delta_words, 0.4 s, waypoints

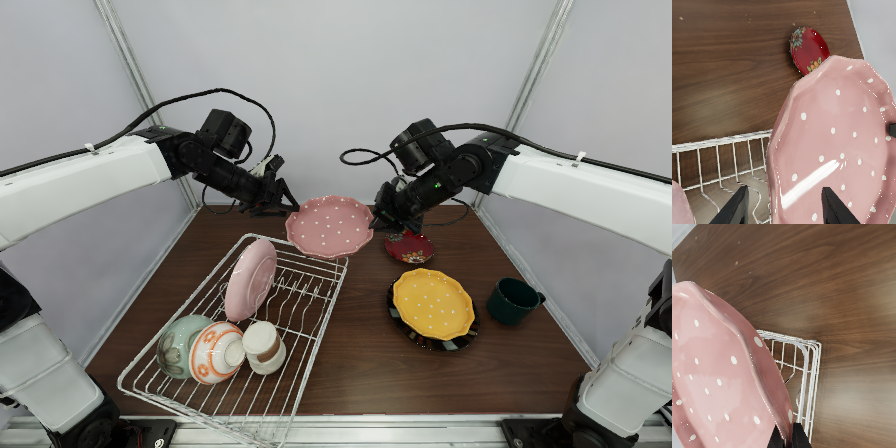R 83 337 405, -49 80 35, 80 57 -17, 4. L -107 322 444, 66 70 28, 75 -56 -35, 43. Camera 582, 0 63 77, 100 0 0

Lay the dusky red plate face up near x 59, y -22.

R right 0 tipaway 1 close 4 L right 12 down 16 away 9 tipaway 0 open 1
